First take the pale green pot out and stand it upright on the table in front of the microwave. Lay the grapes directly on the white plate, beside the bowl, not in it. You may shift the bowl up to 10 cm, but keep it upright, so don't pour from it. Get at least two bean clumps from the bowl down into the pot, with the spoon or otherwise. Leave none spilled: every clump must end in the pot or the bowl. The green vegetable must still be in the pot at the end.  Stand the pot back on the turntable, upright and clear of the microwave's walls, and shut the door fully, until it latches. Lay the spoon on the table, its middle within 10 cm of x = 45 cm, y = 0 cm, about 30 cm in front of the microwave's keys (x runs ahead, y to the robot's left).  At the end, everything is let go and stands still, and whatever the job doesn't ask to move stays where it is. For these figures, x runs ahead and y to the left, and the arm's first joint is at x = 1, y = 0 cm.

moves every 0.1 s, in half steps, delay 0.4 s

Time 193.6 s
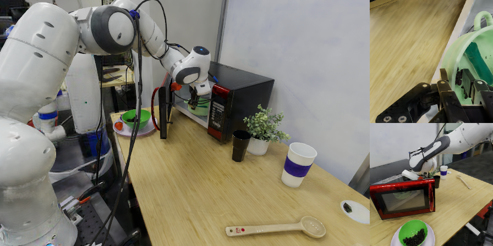C530 R516614498496591541546465582026e446511388

R499506486494500501500
R500504490
R499500494
hold
hold
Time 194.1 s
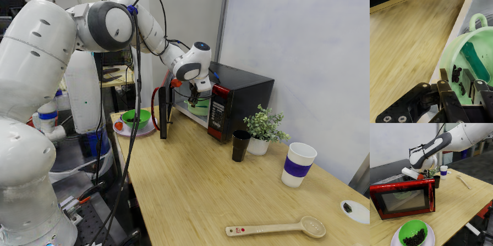C530 R516612497495591540546466582026e445509387

hold
hold
hold
hold
hold
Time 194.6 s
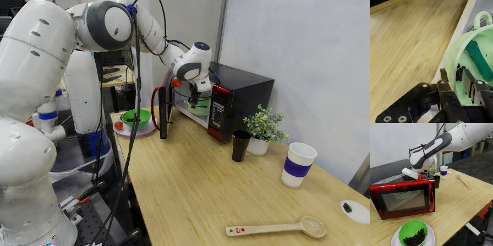C530 R516612496495592539546468583026e445509388

R495502487494504501474
R490504471488506502474
R490506473488506502477
R490506482492504502487
R494522493494504501500
R498538500495504503500
R503544504494504501500
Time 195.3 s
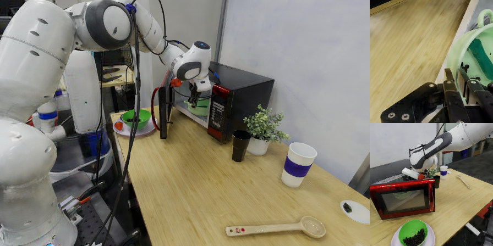C530 R515613494495593536548471583009e444509387

R506546507494504501500
R509538514496502499515
R512528520498502498515
R514520526500500498526
R516516527500500498517
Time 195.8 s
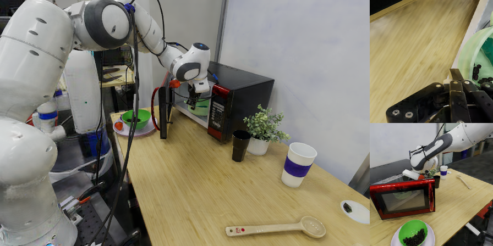C530 R514616491494595532550475583000e444509388

R516516527502500498529
R516518527502500498522
R516522529502500498528
R514526530502500498519
R514528530502500500529
